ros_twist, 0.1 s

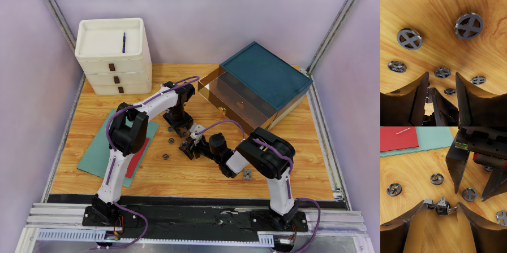R 295 47 31, 49 84 -23, 87 -50 1, 45. L 359 54 17, 1 0 -100, 64 -77 1, 38. Camera -164 1 957, 51 2 -86, 3 -100 -1

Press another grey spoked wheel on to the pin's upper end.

right_twist: {linear: {x: 0.000, y: 0.000, z: 0.000}, angular: {x: 0.00, y: 0.00, z: 0.00}}
right_gripper: {position: 0.039}
left_twist: {linear: {x: 0.017, y: 0.002, z: -0.012}, angular: {x: 0.00, y: 0.00, z: 0.00}}
left_gripper: {position: 0.038}
